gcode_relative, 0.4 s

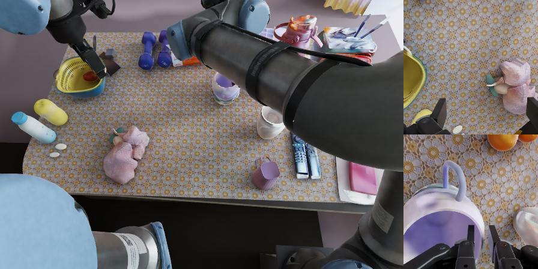R 580 -90 123, -18 -27 -95, -47 -82 33, 17. L 499 317 281, 0 0 -100, -71 -70 0, 87. Camera 79 -8 753, 43 5 -90, 4 -100 -3

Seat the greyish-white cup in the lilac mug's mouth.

T1 G91 G1 X2.2 Y3.8 Z17.7 A0.0 B0.0 C0.0 S21.2
